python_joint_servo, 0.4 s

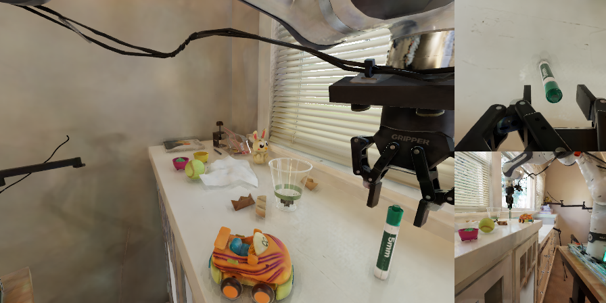R joints -36 25 -2 -82 1 109 -28, 545 -422 116, 0 0 -100, 17 98 0, 53. Camera 185 -462 281, 66 70 -28, 73 -69 -1
arm.servo_j([-0.636, 0.441, -0.032, -1.439, 0.016, 1.897, -0.481])
arm.gripper.move(0.053)

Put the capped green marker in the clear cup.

arm.gripper.move(0.010)
